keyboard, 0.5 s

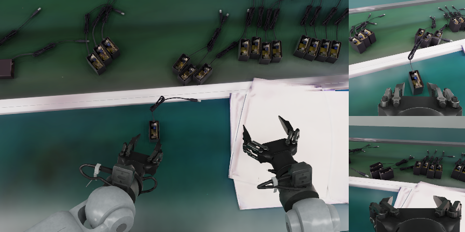R 211 1149 267, -21 57 80, 97 0 26, 89. L -63 1185 233, 21 70 68, 97 -5 -25, 50. Camera 1252, 0 97 24, 100 0 0

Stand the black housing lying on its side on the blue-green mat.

L> d6 f2 s3 k5 q10 j3 x1
